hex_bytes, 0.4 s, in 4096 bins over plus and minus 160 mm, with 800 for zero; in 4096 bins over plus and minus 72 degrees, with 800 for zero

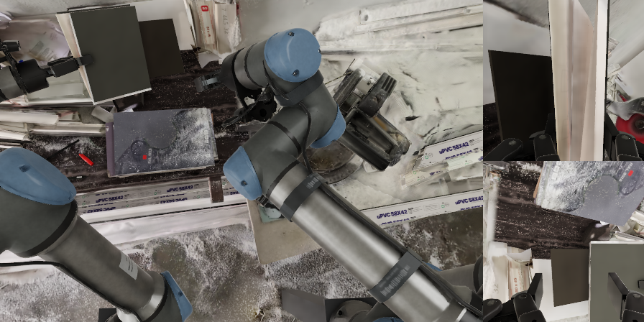R -17 681 397, -41 85 33, -86 -23 -46, 63. L -359 810 527, 86 13 50, 43 -71 -56, 43. Camera 1030, 6 95 29, 100 -7 0

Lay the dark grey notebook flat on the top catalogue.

80080080080080080049982E9717D580880A7F4F8E
